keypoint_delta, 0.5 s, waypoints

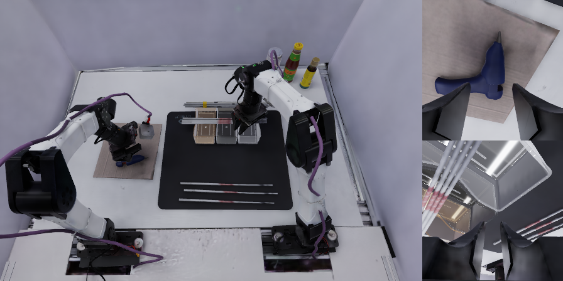R 84 756 457, -2 100 -4, 61 -2 -80, 19. L -310 787 386, 33 94 8, 29 -2 -96, 53. Camera 857, -2 88 48, 100 2 0

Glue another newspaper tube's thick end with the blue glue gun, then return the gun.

R504500411498500458526500538 L501500500499500496497500504
